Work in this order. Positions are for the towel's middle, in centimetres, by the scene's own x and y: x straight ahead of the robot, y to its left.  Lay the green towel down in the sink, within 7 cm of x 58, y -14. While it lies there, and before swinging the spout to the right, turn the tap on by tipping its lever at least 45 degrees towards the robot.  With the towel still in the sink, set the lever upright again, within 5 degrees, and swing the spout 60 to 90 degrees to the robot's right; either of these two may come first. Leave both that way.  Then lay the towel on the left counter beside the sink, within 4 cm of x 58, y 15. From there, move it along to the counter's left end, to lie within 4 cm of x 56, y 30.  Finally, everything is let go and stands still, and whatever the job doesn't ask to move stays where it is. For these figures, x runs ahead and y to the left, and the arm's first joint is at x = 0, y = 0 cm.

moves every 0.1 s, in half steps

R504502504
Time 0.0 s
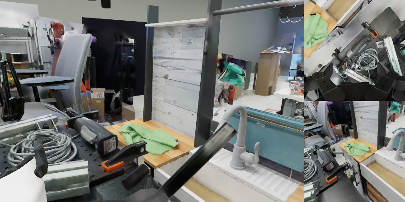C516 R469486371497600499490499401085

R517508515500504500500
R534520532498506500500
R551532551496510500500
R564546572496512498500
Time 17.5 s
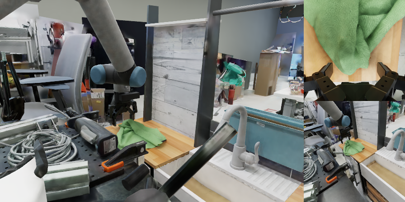C516 R462601483500600499420499440085

R504504500
R506502500
R504500500502502500475
R504500500502502500475
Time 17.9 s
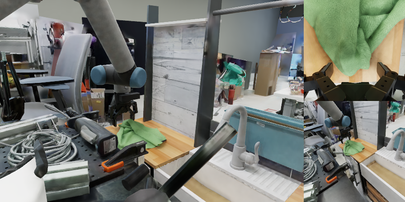C516 R463601483500600500420500440077

R502500500500500500476
R502498500500500500491
hold
hold
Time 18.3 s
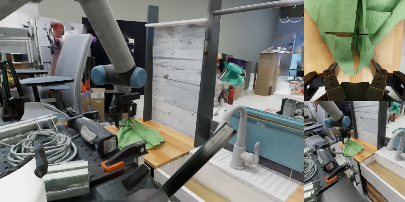C516 R463601483500600500420500440060

hold
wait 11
R500498500
R500496500
R500496500500500500487
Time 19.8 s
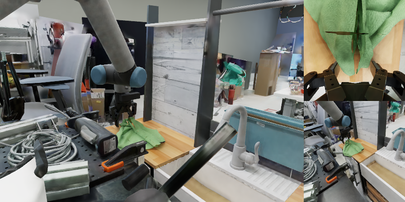C516 R463601483500600500420500440060

R500498500500500500487
R500500500500500500487
hold
hold
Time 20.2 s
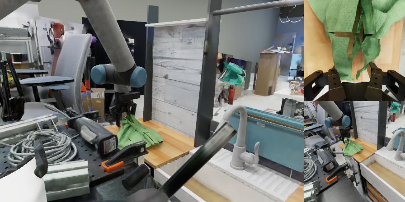C516 R463601483500600500420500440047

hold
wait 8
R500496500
R500494500
R500494500500500500460
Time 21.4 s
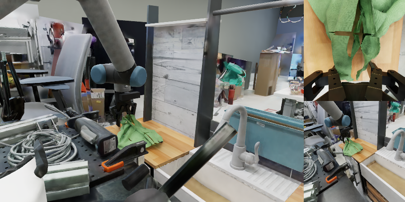C516 R463600483500600500420500440046

R500496500500500500460
R500498500500500500460
R500498500500500500469
R500500500500500500482
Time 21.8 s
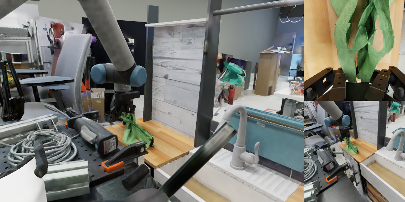C516 R463600483500600500420500440003

R500500500500500500495
hold
hold
hold
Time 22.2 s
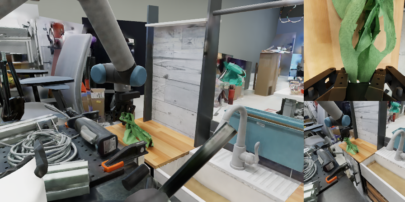C516 R463600483500600500420500440000

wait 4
R500496500
R500494500
R500494500
hold
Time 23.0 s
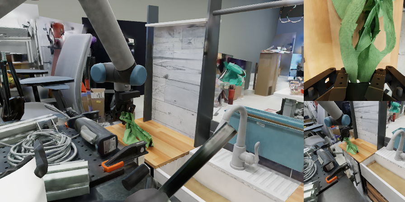C516 R463599483500600500420500440000

hold
hold
R500498500500500500530
R500498500500500500530
R500500500500500500540
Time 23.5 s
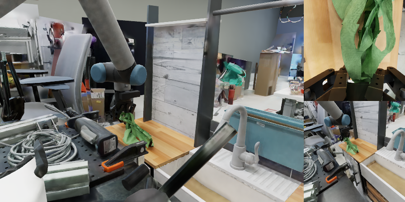C516 R463599483500600500420500440019

R500500500500500500540
R500500500500500500535
R500500500500500500523
R500500500500500500511
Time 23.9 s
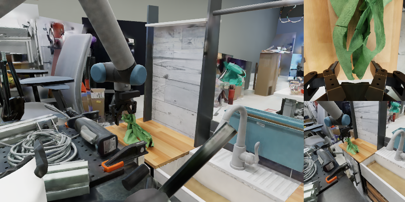C516 R463599483500600500420500440060

hold
hold
hold
hold
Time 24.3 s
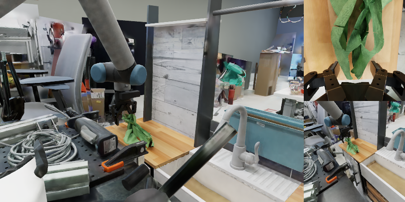C516 R463599483500600500420500440060

hold
hold
hold
R500500500500500500525
R500498500500500500525
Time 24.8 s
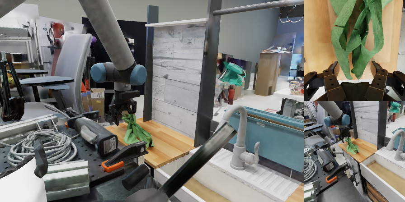C516 R463599483500600500420500440067

R500494500500500500524
R500488500500500500512
R500482500
R500478500
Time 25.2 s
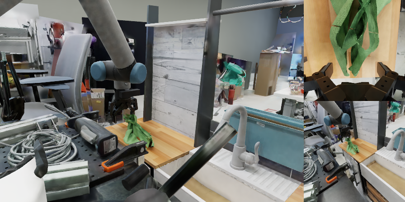C516 R463597483500600500420500440085

R500474500
R500470500
R500468500
R500468500
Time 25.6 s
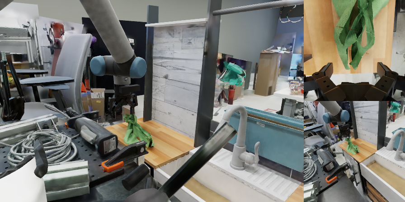C516 R463591483500600500420500440085

R500480500
R500492500
hold
hold
R509502487492502496500
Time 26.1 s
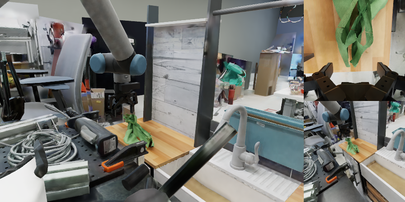C516 R463590482500600500420500440085

R529502454477510489500
R553498415457518477500
R569486394448522469500
R568474400450520465500
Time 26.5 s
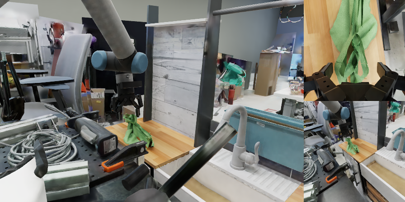C516 R472589467513596473414497450085

R548474431466512474500
R524484471485504487500
R506494496
R502496506
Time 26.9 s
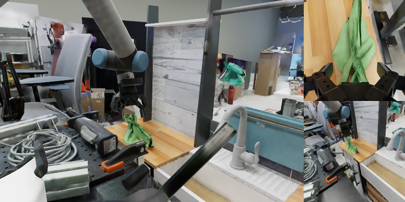C516 R477587461519591463412499453085

R502496504
R500496504
R500498504
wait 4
R502510500500502500500
R502522498
R502532496500504500494
R502536494498504500494
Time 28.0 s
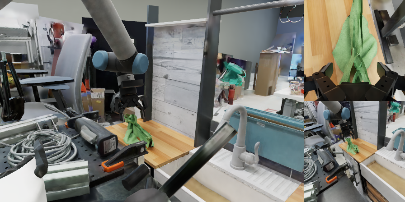C516 R477589461519591463411500454082

R500526494498504500494
R500526494
R500526494
R500528494
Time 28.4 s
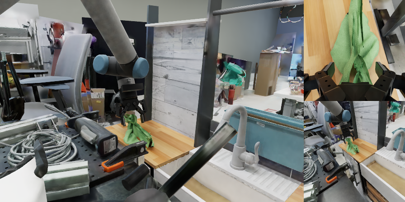C516 R477593461519591462411500455079

R500518494500502502460
R500510494500502502460
R500508494500502502460
R500506496498500500460
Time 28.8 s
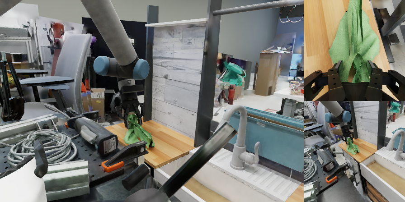C516 R477594461519591463410500456043

R500506496498500500460
R500504496498500500462
R498504496500500502464
R498504498500500500464
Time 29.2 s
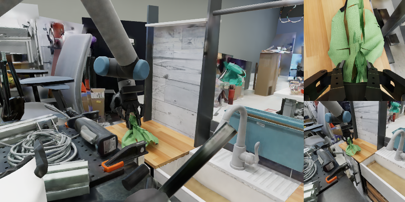C516 R477594460519591462410500456035

R498502498500500500465
hold
hold
hold
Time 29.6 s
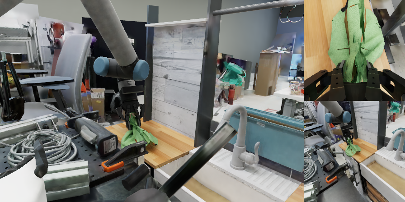C516 R477595460519591462410500456035

hold
R500498500
R500496500
R500494500
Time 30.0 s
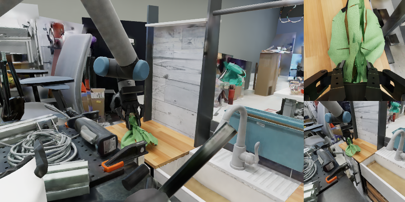C516 R477595460519591462410500456035

R500492502
R502490502
R502488502
R502478502
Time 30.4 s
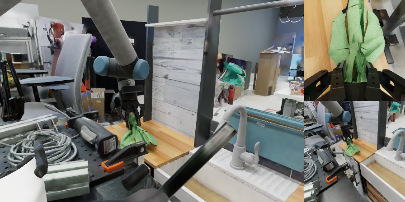C516 R477594460518590462410499456034

R502470502
R502464504
R502464504
R502462504
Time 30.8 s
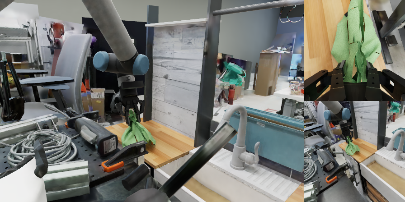C516 R477589460518590462410499456034

R502460504
R502472504
R502484502
R502492502
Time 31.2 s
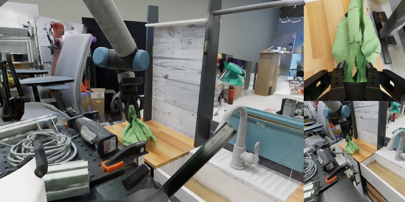C516 R477586460518590462410499456034

R502492502
R502492504
R502494504
R502494504
R502496502
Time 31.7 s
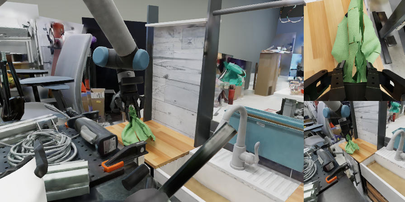C516 R477585460519591462410500456034

R502498502
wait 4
R510502495
R542506475500496500490
R584512445500492500490
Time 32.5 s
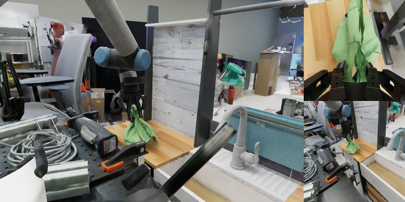C516 R482585458519591463411500454034

R624516412500488498490
R648518381498486498490
R660516352496484496490
R657512330494482496490
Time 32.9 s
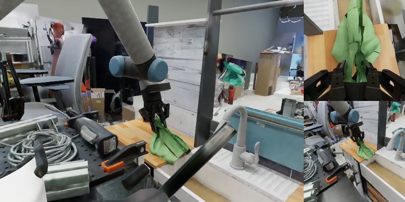C516 R508588436524590464416501446034

R644506315490482495490
R624500311488484495490
R600496318486488497490
R576494338488490497490
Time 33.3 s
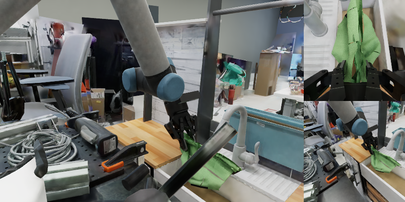C516 R530589403530587460421499438034

R552494373488492499490
R529494418492496499490
R510496463
R501498488
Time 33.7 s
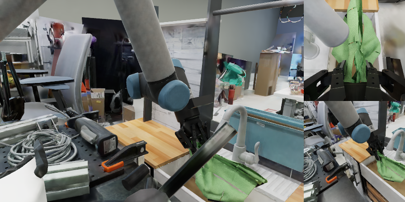C516 R536588389531585458423497436033

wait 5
R500512500
R500524500
R500534500
R500534500
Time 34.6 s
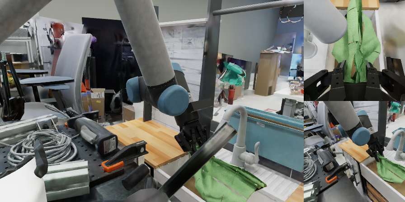C516 R535591389532585457423497436033

R500534500
R500536500
R500536500
R500538500
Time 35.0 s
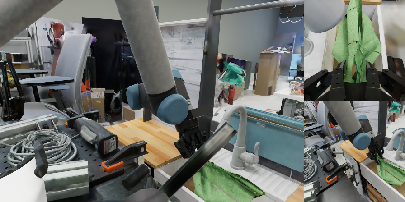C516 R535596389532585457423497436033

R500536500
R500538500
R500536500
R500538500
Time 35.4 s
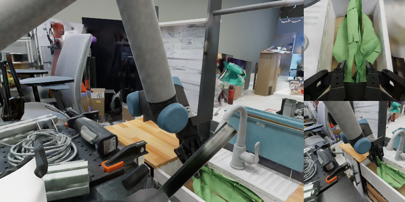C516 R535602389532585457423497436033

R500536500
R500538500
R500536500
R500536500
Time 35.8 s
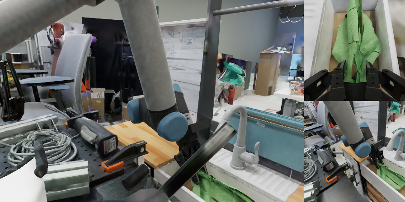C516 R535608389532585457423497436033

R498530500
R498526500
R498522500
R500522500
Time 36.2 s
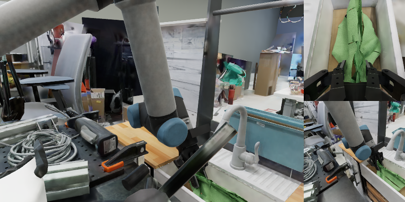C516 R535612389532585457423497437033

R500522500
R500522500
R500522500
R498522500
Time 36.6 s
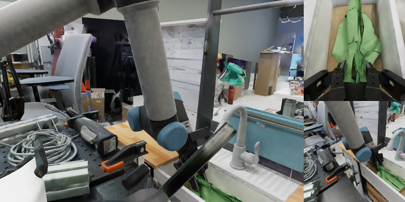C516 R535614389532585457423497437033

R498522500
R498522500
R500522500
R500522500
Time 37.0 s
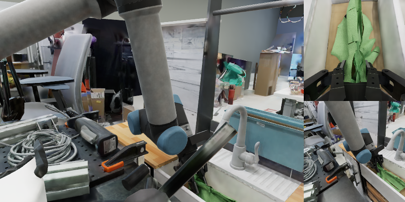C516 R535617389532585457423497437033

R498516500500500500527
R498512500500500500527
R498508500500500500527
R498508500500500500520
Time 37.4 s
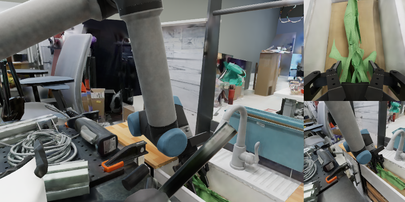C516 R536618389532585458423497437056

R498506500500500500508
R498508500
R498506500
hold
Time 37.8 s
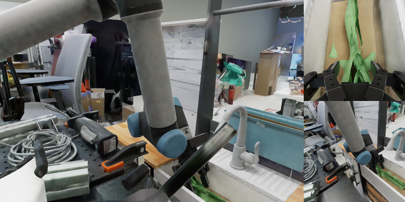C516 R535619389532585458423497437060

hold
hold
hold
hold
